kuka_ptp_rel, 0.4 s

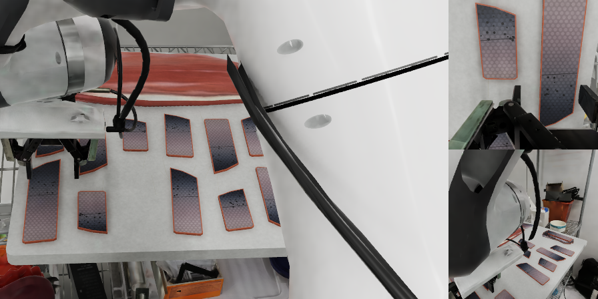R joints 26 44 -2 -102 4 146 18, 594 270 70, -1 2 -100, -4 100 2, 65. Camera -126 180 744, 74 -18 -64, -13 -98 13

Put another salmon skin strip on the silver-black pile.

PTP_REL {A1 0.47, A2 2.39, A3 0.11, A4 1.61, A5 0.10, A6 0.73, A7 0.56}
GRIP(64.7)
